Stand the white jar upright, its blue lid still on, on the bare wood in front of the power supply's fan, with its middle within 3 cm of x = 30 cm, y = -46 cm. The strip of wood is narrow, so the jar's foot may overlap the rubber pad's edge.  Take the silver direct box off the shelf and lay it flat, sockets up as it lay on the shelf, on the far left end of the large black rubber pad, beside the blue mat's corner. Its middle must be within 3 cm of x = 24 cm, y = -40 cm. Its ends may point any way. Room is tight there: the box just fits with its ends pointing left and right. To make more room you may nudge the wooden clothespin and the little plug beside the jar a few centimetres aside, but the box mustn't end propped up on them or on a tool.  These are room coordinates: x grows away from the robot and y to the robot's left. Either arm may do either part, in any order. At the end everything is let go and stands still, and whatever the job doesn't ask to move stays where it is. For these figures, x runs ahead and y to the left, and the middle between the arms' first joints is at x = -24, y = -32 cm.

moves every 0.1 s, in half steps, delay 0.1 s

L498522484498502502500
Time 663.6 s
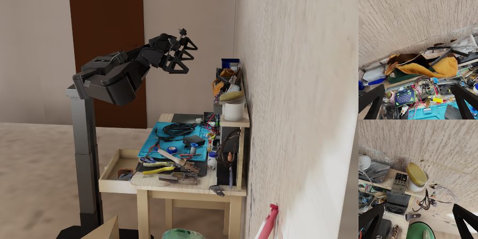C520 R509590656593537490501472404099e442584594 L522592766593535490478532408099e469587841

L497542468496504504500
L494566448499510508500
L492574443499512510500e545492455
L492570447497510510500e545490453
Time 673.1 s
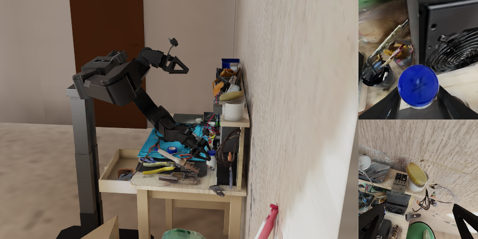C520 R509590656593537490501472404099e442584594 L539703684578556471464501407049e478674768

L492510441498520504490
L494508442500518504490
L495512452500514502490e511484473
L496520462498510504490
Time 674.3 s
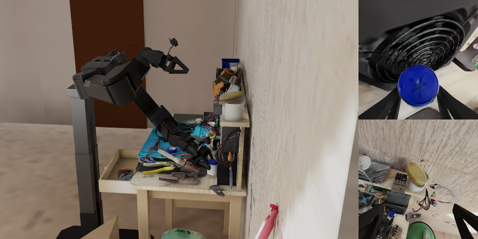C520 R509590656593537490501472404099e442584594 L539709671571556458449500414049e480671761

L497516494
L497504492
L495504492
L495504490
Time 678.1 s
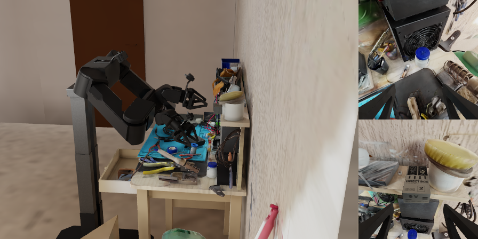C520 R531628665596527500501498400071e458623601 L518685688567560456445499416068e486664781

R513516505504500500500 L502498504
R510518501
R508516501
R506508501e500516504
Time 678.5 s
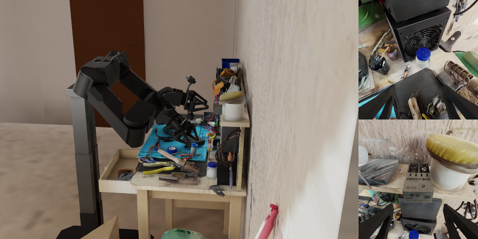C520 R532630665596527501501499400071e458626601 L519684688567560456445500416068e486664781

R506504501e500514504
R504504502
R504504500
R504502500
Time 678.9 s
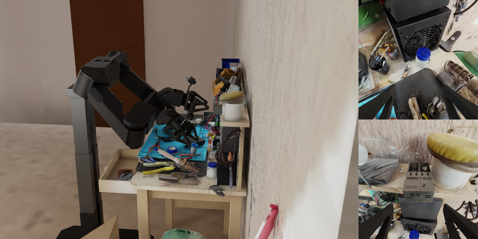C520 R532631666596527501502499400071e458627602 L519684688567560456445500416068e486664781

hold
hold
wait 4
R520510502501500494500
R541518504501500490500
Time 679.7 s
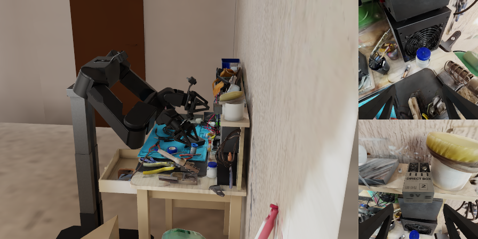C520 R534630666597523502502499400071e458629603 L519684688567560456445500416068e486664781

R548528499
R546516495500504500500
R541498492
R538500496
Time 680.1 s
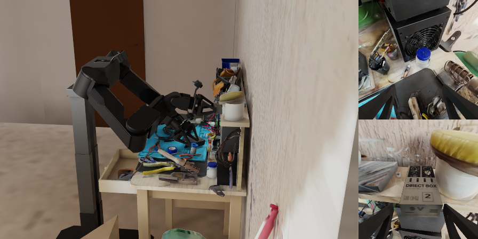C520 R541634667597522501502499400071e459633605 L519684688567560456445500416068e486664781

R522496498
R510496495
R502494498500500498460
R502494498500500498460
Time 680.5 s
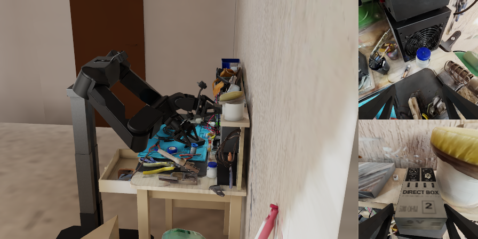C520 R545635666597522501501500400058e460633606 L519684688567560456445500416068e486664781

R502494498500500498460
R500494498500500498460
R500496498500500498460
R500494498500500498460
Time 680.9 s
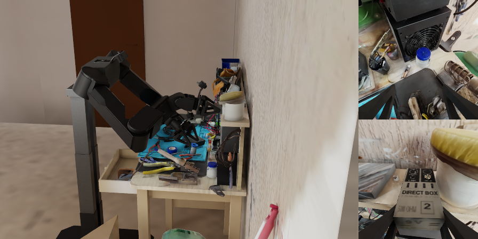C520 R545635666597522501501500400053e461633606 L519684688567560456445500416068e486664781

R501494508500506500490
R500494516500510500490
R501494526
R501494526500506498490
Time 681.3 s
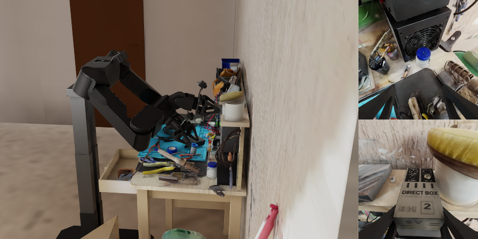C520 R545635667597523496496500400053e463633608 L519684688567560456445500416068e486664781

R499494512500518498490
R503496526498520498490
R503498532496520498490
R503498526496516498490
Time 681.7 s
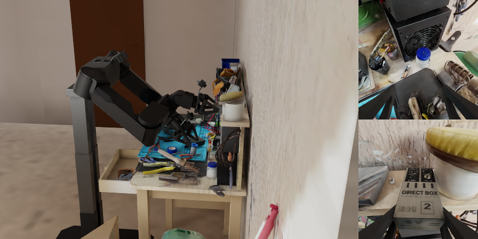C520 R544635669595522480479501402053e472629616 L519684688567560456445500416068e486664781

R504498520496512498490e535480541
R501502514498514500490e522514536
R505506510498510502490
R507512505
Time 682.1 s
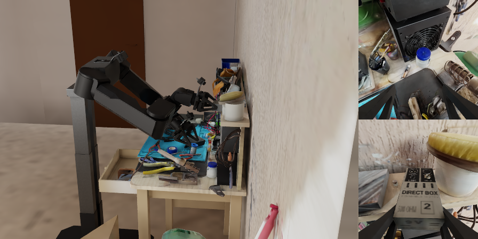C520 R545634672593522472472500404053e478626623 L519685688567560456445500416068e486664781

R502502496
hold
hold
R500502498500500498528
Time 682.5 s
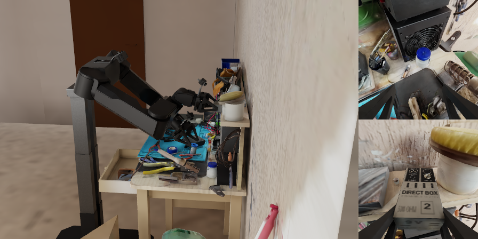C520 R545635672593523472471500404053e478627624 L519685688567560456445500416068e486664781

R500500498500500498528
R500502498500500500525
R500504498500500502506
hold
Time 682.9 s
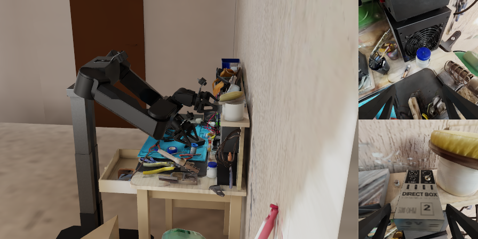C520 R545634672594521472471499404079e478627624 L519685688567560456445500416068e486664781

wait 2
R480502504
R463500510
R445500514500492502500e484526486
R433502513498484504500e463562474
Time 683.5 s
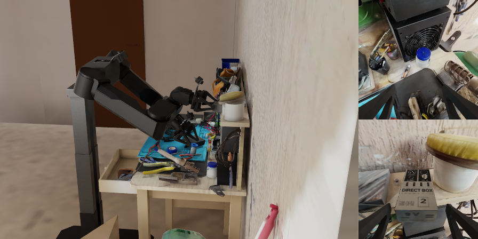C520 R539633673594521472471498404079e477630623 L519685688567560456445500416068e486664781

R445498508504486502500
R451480489504488502500
R453456477496484502500e462494450
R445446460496484502500
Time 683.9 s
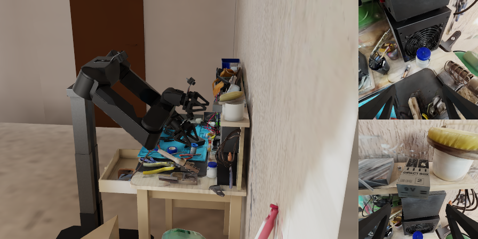C520 R530632671595525479480495402079e470636617 L519685688567560456445500416068e486664781

R459464476500490498500
R470464479496490498500e468492465 L502484498
R473456471494490503500e461480458 L503470494
R464444444496494500500 L505454489
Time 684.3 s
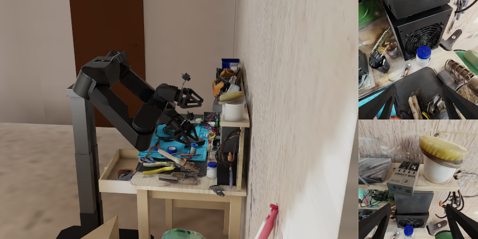C520 R524626664595527484486492401079e462632607 L519684689566562457446500416068e487662781

R473458459494496499500 L505458487
R469436455492492499500 L502436480
R460430442488486505500 L501408472500500498500
R447402403486492498500e374408415 L509368457497500492500
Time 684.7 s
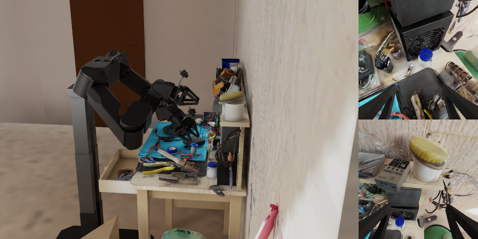C520 R519620653593534488493485401079e448624596 L520676689566564460448500415068e491655778

R445404403486494500500e361414426 L509364453495500494500
R449408417486492500500 L514378460498498500500
R453414419488492499500 L520384466500494504500
R467432433490498497500 L529392469500490504506e535372452
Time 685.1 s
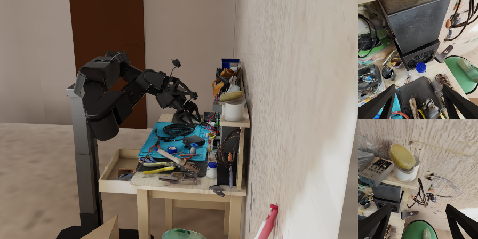C520 R511607638592538492501477403079e427612584 L521656683565565462449501414068e499639771

R482448448494502497500 L529404471503490506506e528370457
R493470473 L530414479506492501500
R496478480 L524436477505490508500
R496484484 L520452480503490508500e503424470
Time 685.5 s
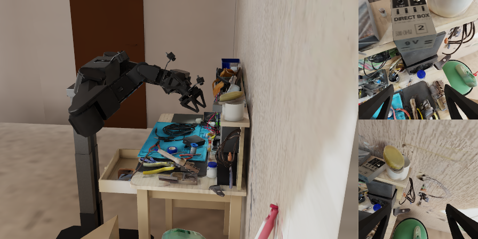C520 R506600628592537491501473404079e413607582 L527639680563571469455501411073e504616764

R502490500 L520450482502492504500e499420474
R502492502 L523444486504494498500
R502492502 L512466485502496504500
R502492502 L504486485
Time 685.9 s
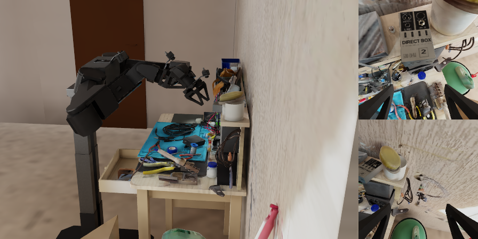C520 R506599628592537490501473404079e412607582 L530631678562574474460501408073e504604760

R502494502 L503486488500498502505e495460488
L503478488500498502505e495448488
L511460489501498494500
L505476487
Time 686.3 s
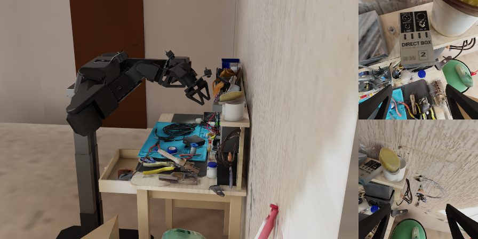C520 R506598628593536490501473404079e412607582 L531629678561576475461501408077e503599759

L503486488500498502500
L500484486500498504500e492462485
L500480486e493462487
L505474489499498492500
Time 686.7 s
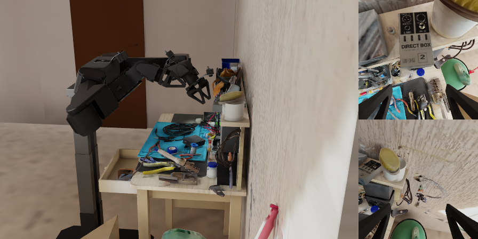C520 R506598628593536490500473404079e412607582 L532627677558578476462500407077e503595758

L501492490
L497500490
L497500490
L497498490
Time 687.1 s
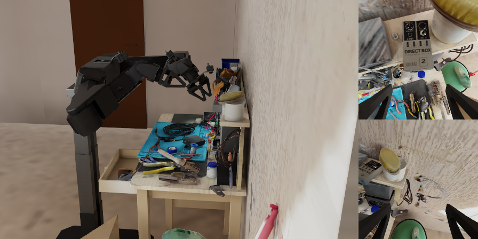C520 R507598628593536490501473404079e412607582 L532626677559577477463500407077e502593758

L497500490
L500500496
hold
hold
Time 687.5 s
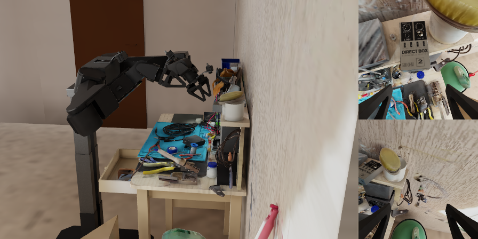C520 R507598628593536490501473404079e412607582 L532626676560577476463500407077e502593756

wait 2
L518512498500492500500
L538524494500484500500
L543532491502486502500
L539528492502492502500
L534518494
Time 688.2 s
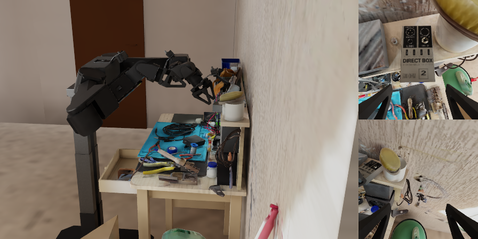C520 R507598628593536490501473404079e412607582 L538629675561577480469500405077e502596754

L528512495
L519510494e497498490
L515506492e497494492
L514502497
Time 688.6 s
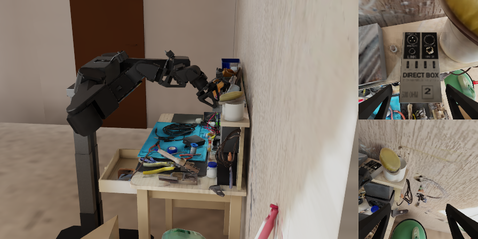C520 R507598628593536490501473404079e412607582 L544633674561577481471500404077e502598752

L513498495
L512500495
L512502495
L506502495
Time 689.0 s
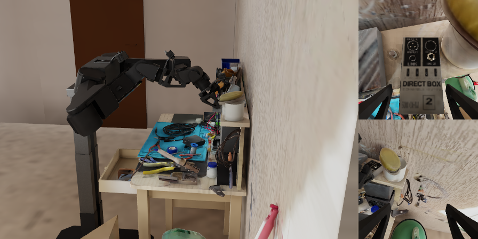C520 R507598628593536490501473404079e412607582 L546633673562576482471501404077e502598752

L502504498
L498502496
L496502496
L496500496
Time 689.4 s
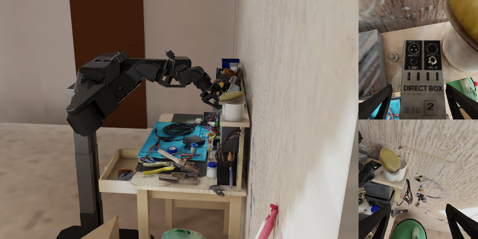C520 R507598628593536490501473404079e412607582 L547633673562576482471501404077e502598751

L496500496
L496500496
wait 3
L498500498500498500460
L500500500500498500460
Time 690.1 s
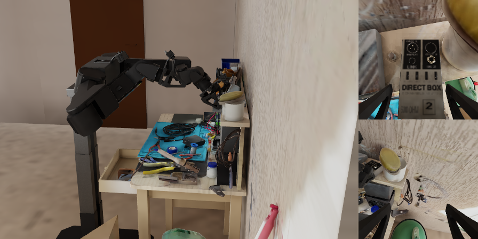C520 R507598628593536490501473404079e412607582 L547634673562576482471501404070e502598751

L500498498500500500460
L502500502500500500460
L502498504500500500460
L502500504500498500460
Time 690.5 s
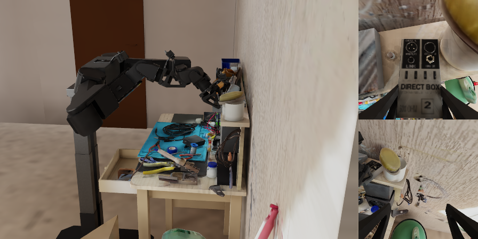C520 R507598628593536490501473404079e412607582 L546634672562576482471501404053e502598750

L498484504
L494470505
L467470512
L446470520
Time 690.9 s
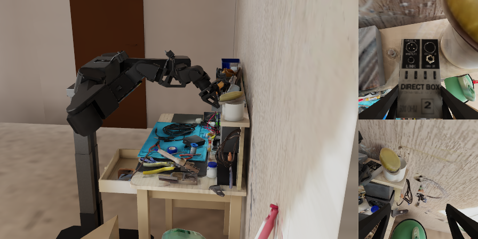C520 R507598628593536490501473404079e412607582 L544632673560578483474499403053e501597751

L455476509501506494490
L455482515501512494490
L448486526499512494490
L446486524499514494490
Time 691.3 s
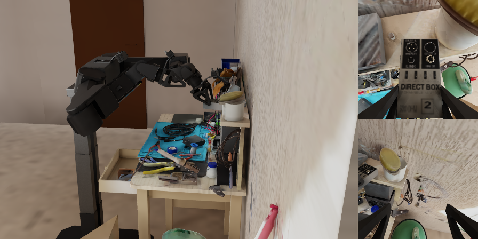C520 R507598628593536490501473404079e412607582 L533631676559578480469499405053e502594754

L446494520499526494490
L444500522499536494490
L457524533499538494490e513532579
L469540531498538496490
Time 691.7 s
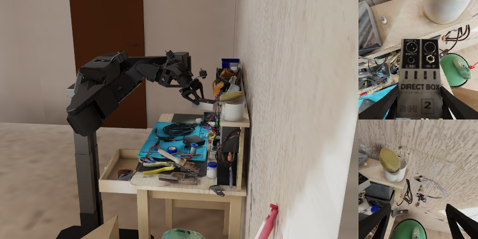C520 R507598628593536490501473404079e412607582 L523633679556576468449502414053e503597764

L475552531498538502490
L483552530496538500490
L493554531496536500490
L495556533498536500490
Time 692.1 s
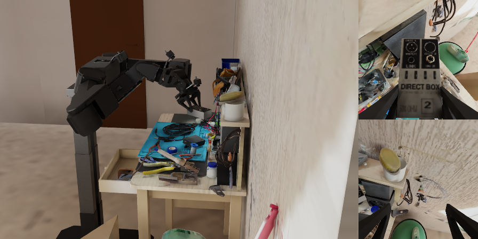C520 R507598628593536490501473404079e412607582 L519645683544577453426501433053e504609779

L503558532498534500490
L508562533498532500490
L513540525500516500490
L521548528502514502490
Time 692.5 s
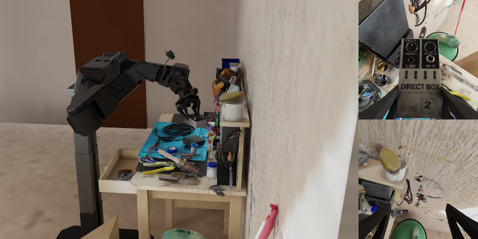C520 R507598628593536490501473404079e412607582 L517655686531577444412500452053e503616790

L514554523500528498490
L519548528500514500490
L526562537504512502490
L517562526500528500490
